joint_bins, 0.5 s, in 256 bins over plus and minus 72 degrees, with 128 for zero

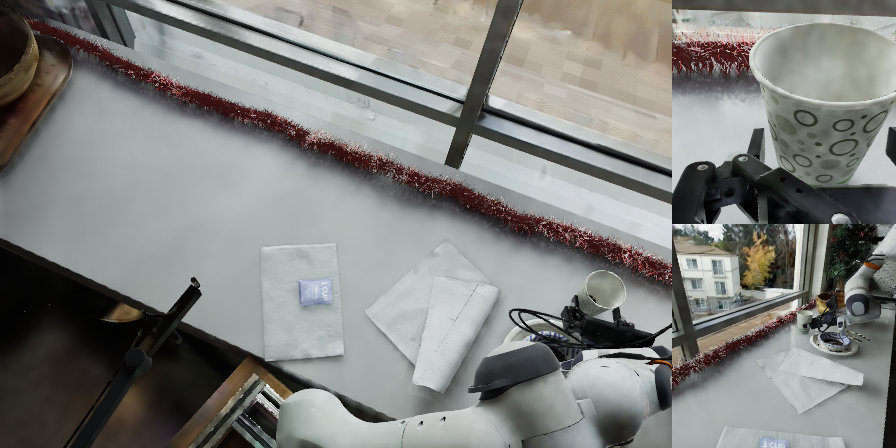R joints -45 47 15 -103 103 134 29, 685 -246 52, 85 37 -38, 40 -92 0, 88. Camera -19 -36 1270, 36 27 -89, 63 -78 1

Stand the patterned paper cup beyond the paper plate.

120 105 127 107 120 125 134 255
